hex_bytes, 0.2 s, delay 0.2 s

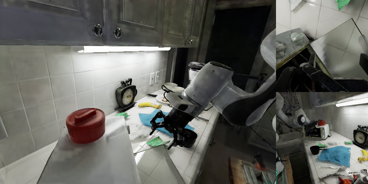R 98 357 433, -46 88 7, 81 45 -38, 77. Camera 489, 1 34 94, 100 -4 0

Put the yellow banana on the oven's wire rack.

94463586E7F78A9A68158
